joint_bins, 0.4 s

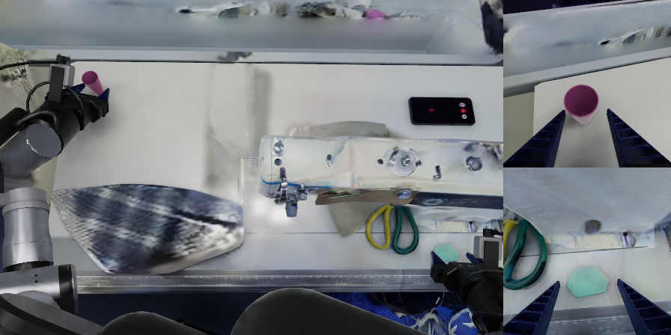R joints -5 -69 33 -101 -45 24 -71, 373 -358 23, 60 19 -78, 30 -95 0, 78. L joints -9 25 33 -72 56 38 133, 455 528 54, 83 11 -55, 13 -99 1, 57. Camera 134 54 927, 29 7 -95, 34 -94 3

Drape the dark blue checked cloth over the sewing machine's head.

162 96 107 72 137 132 140 192 168 108 141 27 75 184 47 170
